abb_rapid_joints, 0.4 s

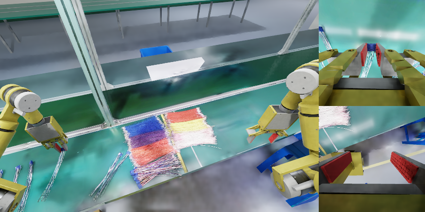R joints -57 84 -108 115 24 -143 -147, 413 -430 191, -1 -1 -100, -1 -100 1, 83. L joints -114 -72 110 -107 -29 122 -51, 437 472 101, 0 -1 -100, 38 -92 0, 19. Torso joints 214. Base. Camera 59 1 764, 71 0 -71, -1 -100 -1
T_ROB_R: MoveAbsJ [-57.3,84.5,-108.3,115.1,24.0,-143.3,-146.9], vmax, fine, tool0;
T_ROB_R: g_MoveTo 83.0;
T_ROB_L: MoveAbsJ [-114.0,-71.8,109.9,-106.8,-28.9,121.5,-50.6], vmax, fine, tool0;
T_ROB_L: g_MoveTo 18.9;
Set_torso [214.0];
Set_base [0.0,0.0,0.0];

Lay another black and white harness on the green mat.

T_ROB_L: MoveAbsJ [-109.2,-66.5,98.7,-101.8,-28.1,116.1,-47.2], vmax, fine, tool0;
T_ROB_L: g_MoveTo 14.7;
Set_base [0.0,0.0,0.1];
